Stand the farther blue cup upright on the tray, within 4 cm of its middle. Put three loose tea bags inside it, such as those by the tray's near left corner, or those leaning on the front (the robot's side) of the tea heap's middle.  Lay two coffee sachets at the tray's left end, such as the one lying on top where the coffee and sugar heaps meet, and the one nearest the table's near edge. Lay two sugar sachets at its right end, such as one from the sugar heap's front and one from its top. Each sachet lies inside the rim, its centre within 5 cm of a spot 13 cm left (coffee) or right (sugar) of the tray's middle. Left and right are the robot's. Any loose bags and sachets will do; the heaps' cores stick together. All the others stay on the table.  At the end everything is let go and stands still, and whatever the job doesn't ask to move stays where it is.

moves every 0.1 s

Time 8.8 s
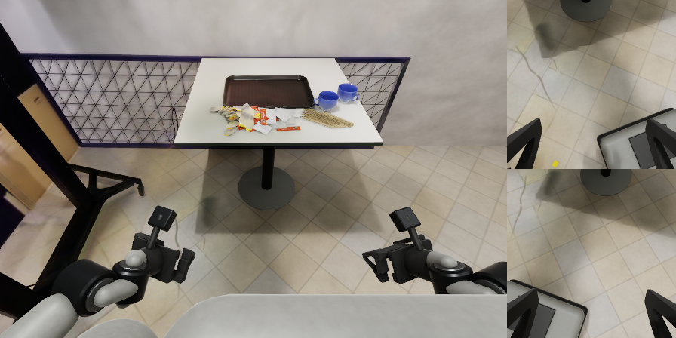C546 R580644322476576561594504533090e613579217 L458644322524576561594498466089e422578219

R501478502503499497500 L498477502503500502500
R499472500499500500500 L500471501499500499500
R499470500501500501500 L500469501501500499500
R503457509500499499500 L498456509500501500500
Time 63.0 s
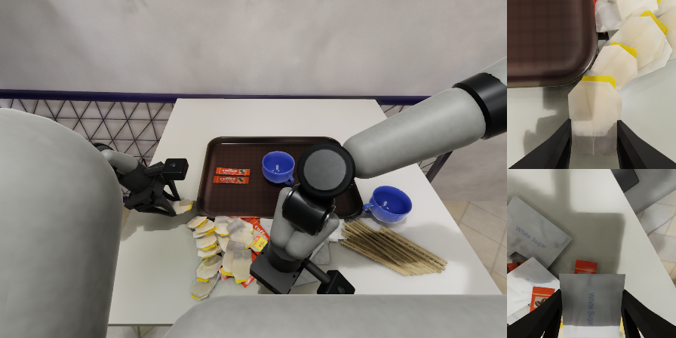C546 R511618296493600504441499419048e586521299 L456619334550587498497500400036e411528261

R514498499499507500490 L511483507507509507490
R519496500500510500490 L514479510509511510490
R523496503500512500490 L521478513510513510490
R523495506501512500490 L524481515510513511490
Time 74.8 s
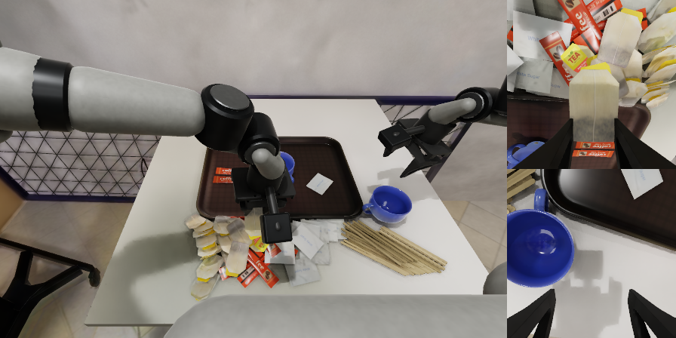C546 R583603353479597508468486594061e619525268 L501603323486599507403487479033e432516286

L511496535505496495490
L510498533505496495490
L511500533505496495490
L511500534505496495490
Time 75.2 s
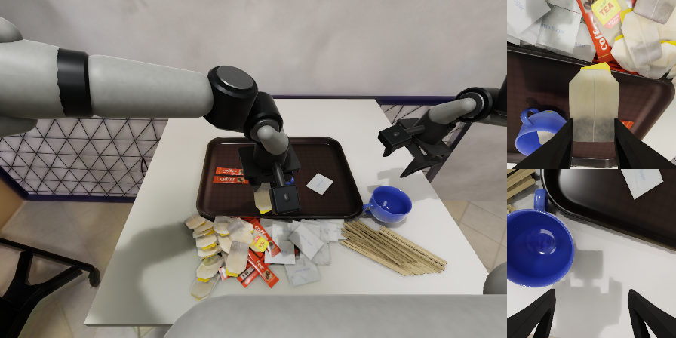C546 R583603353479597508468486594061e619525268 L506601336492599513404496474033e435518289

L511502536505496496490
L510502537506496496490
L511504536506497495490
L510504535506497495490
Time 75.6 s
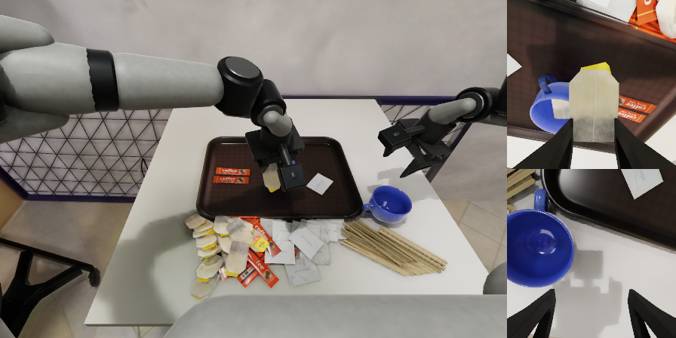C546 R583603353479597508468486594061e619525268 L510600350497598520405504469033e438522294

L510506536506496496490
L510507536506496496490
L511509535505496495490
L510511535505495495490
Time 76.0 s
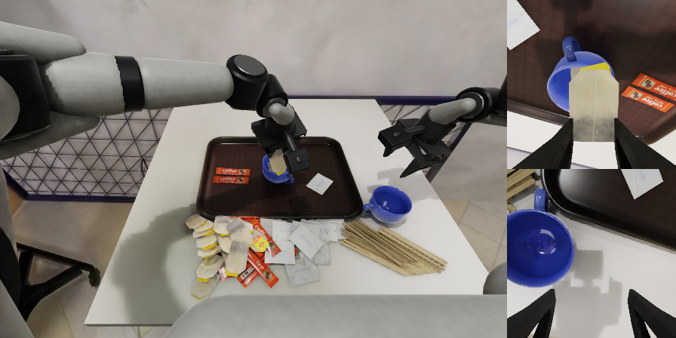C546 R583603353479597508468486594061e619525268 L514602364502596527407512465033e443527298

L508519527505496497490
L507526520504498497490
L503532510
L498535504
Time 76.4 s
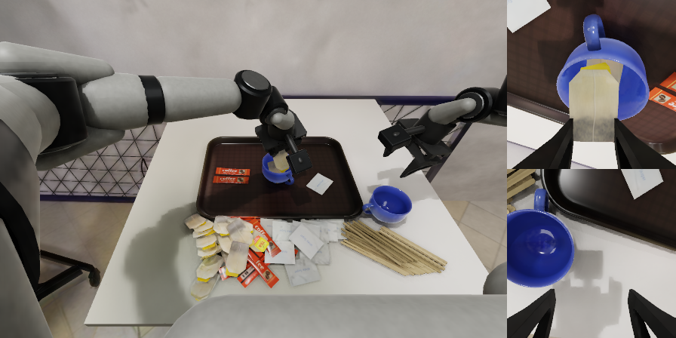C546 R583603353479597508468486594061e619525268 L516610371505595532408517464033e446533301

L498528500
L499520501
L499510503501499500514
L497506503501499501513
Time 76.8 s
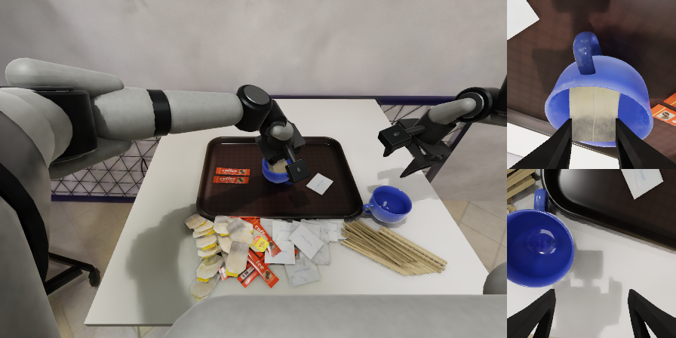C546 R583603353479597508468486594061e619525268 L517615370505595531408517464040e447536302

L497505502500499501510
L497505502
L497504502
L497504501
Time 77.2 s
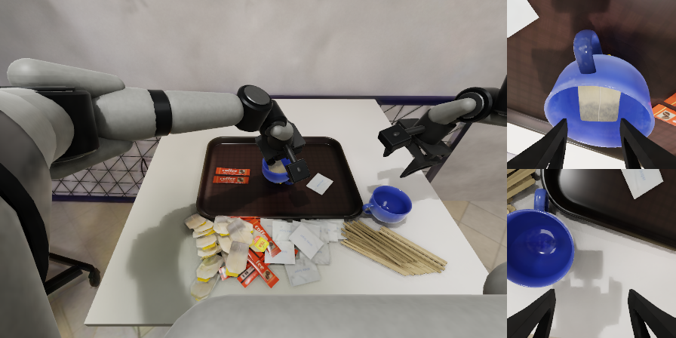C546 R583603353479597508468486594061e619525268 L517615371505595531408517463045e448536302

L498504501
L498503501
L499497500
L500490500
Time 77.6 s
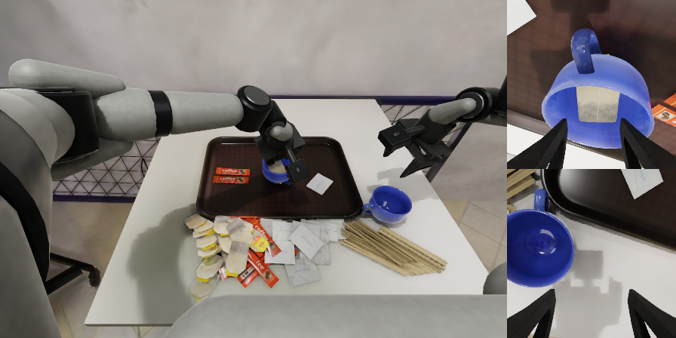C546 R583603353479597508468486594061e619525268 L516616371505595531409516463045e448536302

L498480497
L498471494500502501500
L491474486498504502500
L486481478497505503500
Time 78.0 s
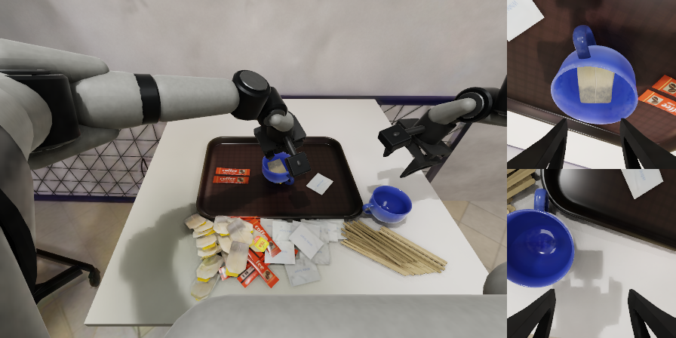C546 R583603353479597508468486594061e619525268 L516608368504595530407515465045e445531300

L484490470496506504510
L483496466495507505510
L484497465494507505506
L485497466495507504500
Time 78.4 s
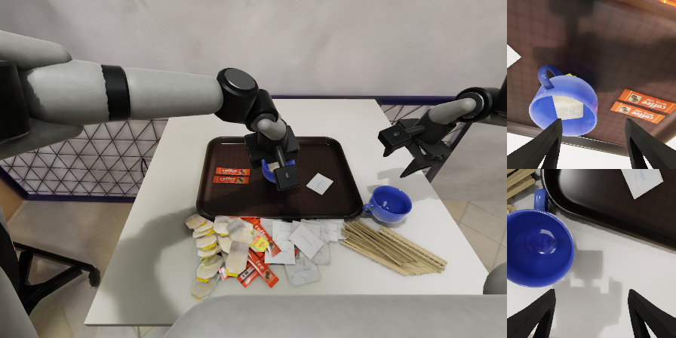C546 R583603353479597508468486594061e619525268 L510606356501597524404508473054e439526296

L486497466495507504500
L487498465495507504500
L487499465495507505500e487494486
L487499465495507505500e487494486
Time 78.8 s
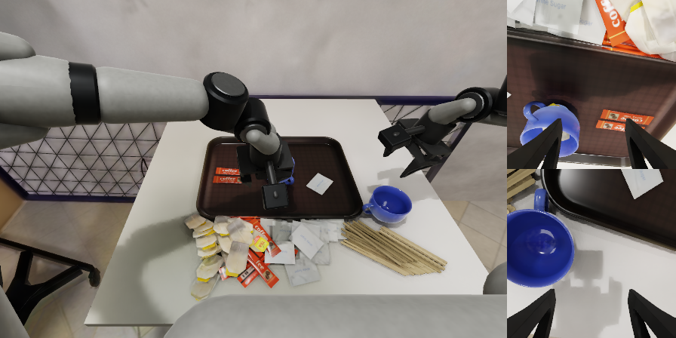C546 R583603353479597508468486594061e619525268 L505606340498599517401500484054e434521290

L487501465495507504500
L486503464495507505500
L488501465496507505500
L489501466496507504500
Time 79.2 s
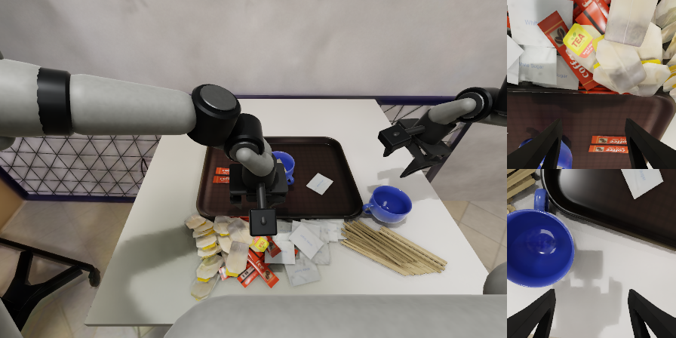C546 R583603353479597508468486594061e619525268 L500607326494599510400494493054e430519285

L489504466496508504500
L488505467496507505500
L491507469496507505500
L493507474497507504500
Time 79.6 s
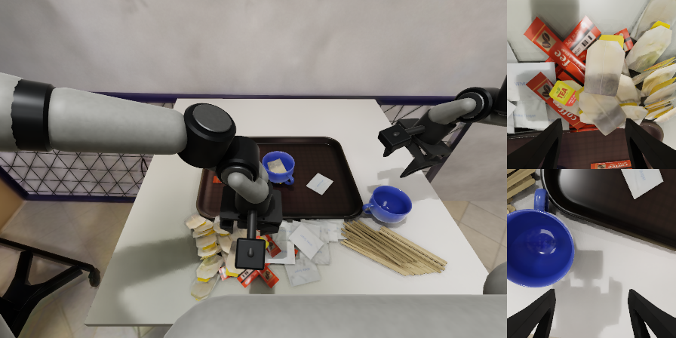C546 R583603353479597508468486594061e619525268 L497610313489599504401489503054e428518282

L495506481498505503500
L496508486498504502500
L497510491499503502500
L498510492499502502500
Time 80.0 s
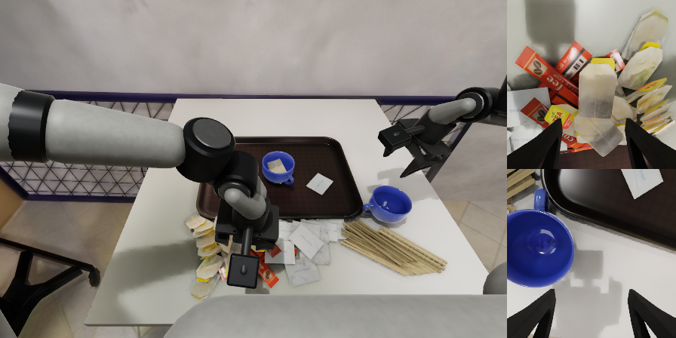C546 R583603353479597508468486594061e619525268 L495613308486599502401486508054e428518282

L499510493
L499508495499502501500
L500505496
L500505498
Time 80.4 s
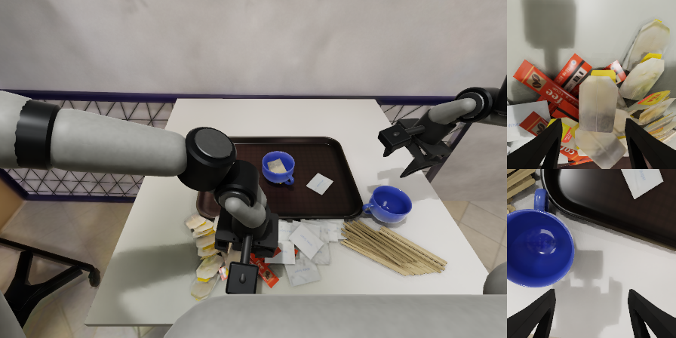C546 R583603353479597508468486594061e619525268 L495616306486599502401485509054e428520282

L499507499
L499509499
L499507499
L500504500
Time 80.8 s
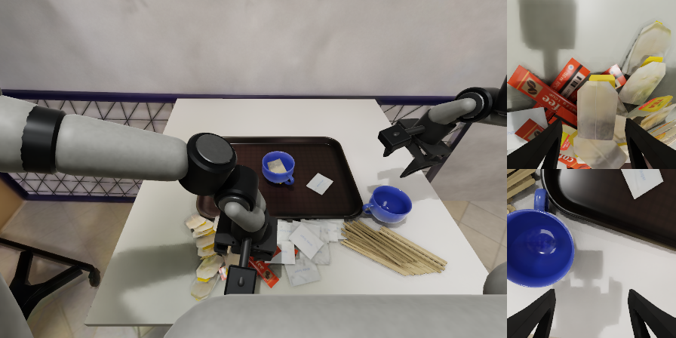C546 R583603353479597508468486594061e619525268 L494618306485599501402485510054e428521283

L500502500
hold
hold
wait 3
L499504502
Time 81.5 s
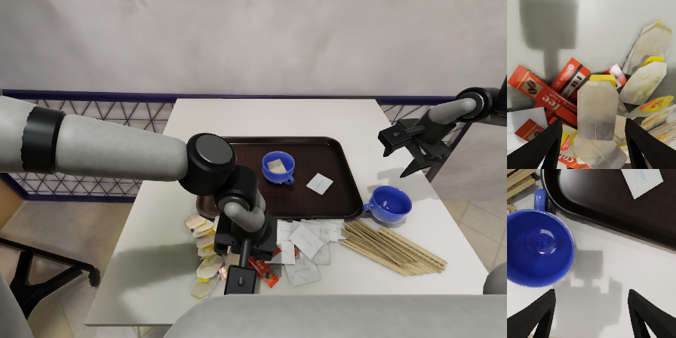C546 R583603353479597508468486594061e619525268 L494618306485599502402485510054e428521283

L498506503500500498500
L498506503
L499506500
L499507500
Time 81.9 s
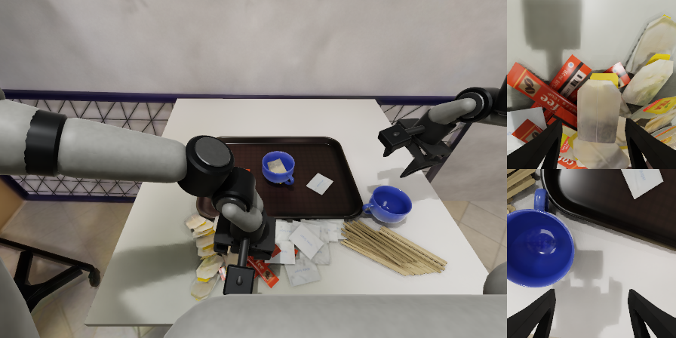C546 R583603353479597508468486594061e619525268 L494620307487599502401487510054e428522283

L499507499
L499508500
L499508500
L499507499
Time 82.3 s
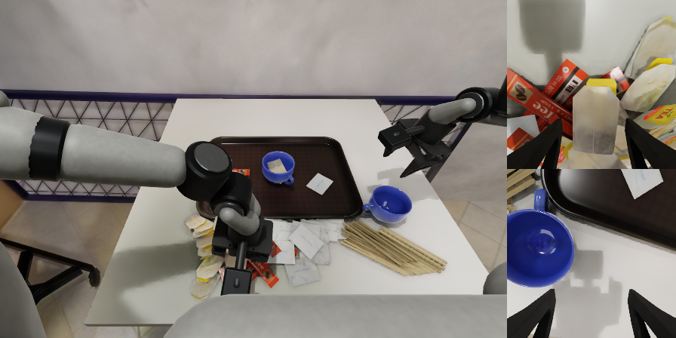C546 R583603353479597508468486594061e619525268 L493623307486599501401486510054e428523283

L500507499
L500508501
L500508500
L501506500
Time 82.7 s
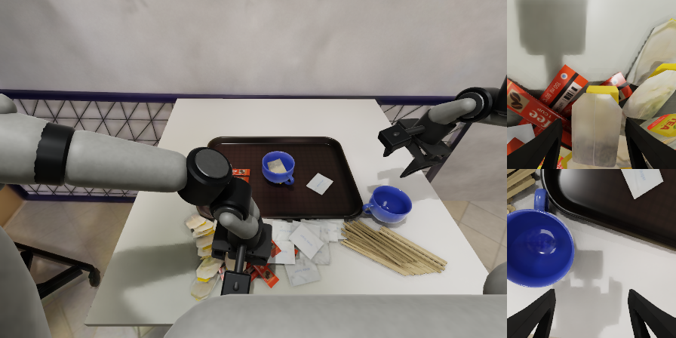C546 R583603353479597508468486594061e619525268 L492625307486599501401486510054e428525284

L501505501
L500506501
L499506500
L500500500
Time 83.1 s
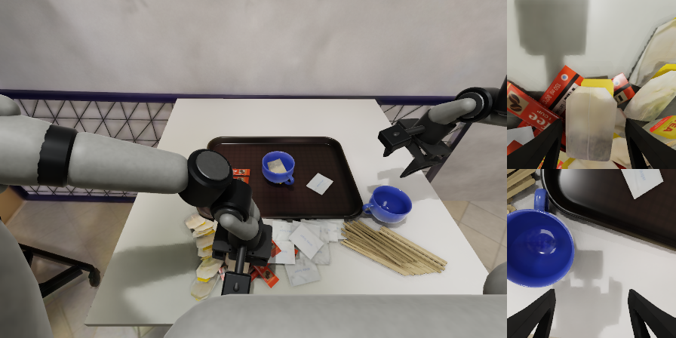C546 R583603353479597508468486594061e619525268 L493626307487599502401487511054e428525284

hold
hold
hold
L500501500500500500475
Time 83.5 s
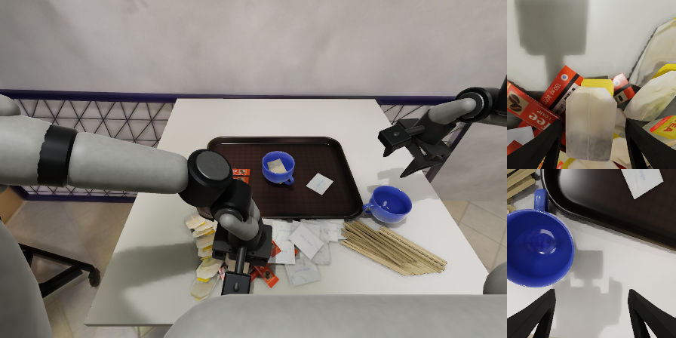C546 R583603353479597508468486594061e619525268 L493626307487599502401487511049e428525284

L500502500500500500475
L500502500500500500485
L500501500500500500492
L500496500500500500493
